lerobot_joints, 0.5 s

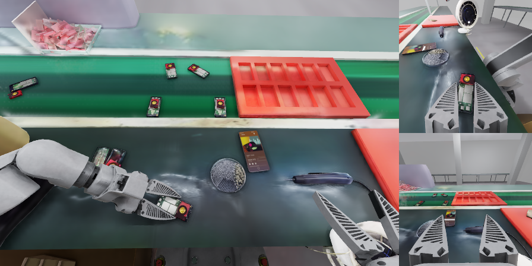R joints -129 3 8 -163 6 -17 6, 332 -254 191, 92 2 -38, 1 -100 -1, 119. L joints 32 70 44 -99 -22 -7 -69, 336 146 21, -18 -69 -70, -97 24 0, 49. Camera 273 76 569, 50 -2 -86, -1 -100 2
{"right_j1.pos": -128.8, "right_j2.pos": 2.6, "right_j3.pos": 7.9, "right_j4.pos": -163.1, "right_j5.pos": 5.7, "right_j6.pos": -16.8, "right_j7.pos": 5.9, "right_grip.pos": 99, "left_j1.pos": 31.8, "left_j2.pos": 69.7, "left_j3.pos": 43.7, "left_j4.pos": -98.9, "left_j5.pos": -21.7, "left_j6.pos": -6.9, "left_j7.pos": -69.3, "left_grip.pos": 41}

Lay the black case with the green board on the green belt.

{"right_j1.pos": -128.8, "right_j2.pos": 2.6, "right_j3.pos": 7.9, "right_j4.pos": -163.1, "right_j5.pos": 5.7, "right_j6.pos": -16.8, "right_j7.pos": 5.9, "right_grip.pos": 99, "left_j1.pos": 31.5, "left_j2.pos": 71.9, "left_j3.pos": 42.4, "left_j4.pos": -101.6, "left_j5.pos": -24.3, "left_j6.pos": -4.2, "left_j7.pos": -68.8, "left_grip.pos": 33}
